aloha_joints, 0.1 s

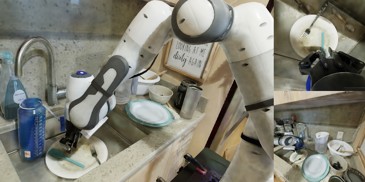R joints 20 39 3 -115 -3 159 -1, 561 245 100, 7 4 -100, -43 90 1, 33. Camera 40 518 661, 58 -70 -41, -71 -69 17
[0.346, 0.677, 0.058, -2.015, -0.046, 2.780, -0.022, 0.38]

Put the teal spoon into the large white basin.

[0.355, 0.690, 0.047, -2.011, -0.055, 2.814, -0.022, 0.37]
